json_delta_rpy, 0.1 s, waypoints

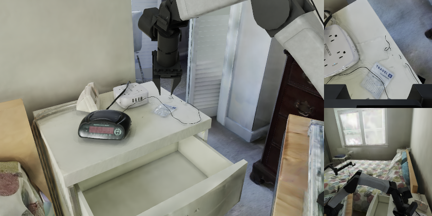R 513 85 272, 38 -21 -90, -52 -85 -3, 32. Camera -84 498 617, 73 -49 -49, -56 -83 0

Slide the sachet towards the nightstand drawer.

{"arm": {"position": {"x": 15.1, "y": -1.4, "z": -38.7}, "rotation": {"roll": -1.0, "pitch": 2.6, "yaw": -0.1}, "grip": 0.26}}
